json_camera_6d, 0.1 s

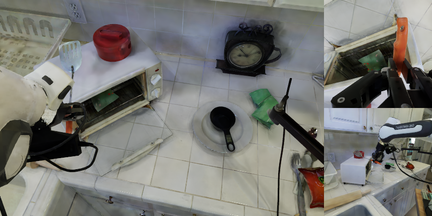R -241 24 639, 1 15 99, -99 13 -1, 15. Camera 792, -2 -56 -83
{"arm": {"position": [-0.241, 0.024, 0.639], "rotation": [0.133, 0.980, -0.148, -0.991, 0.133, -0.012], "gripper": 0.015}}

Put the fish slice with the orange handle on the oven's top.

{"arm": {"position": [-0.260, -0.017, 0.662], "rotation": [0.113, 0.976, -0.187, -0.993, 0.106, -0.049], "gripper": 0.000}}
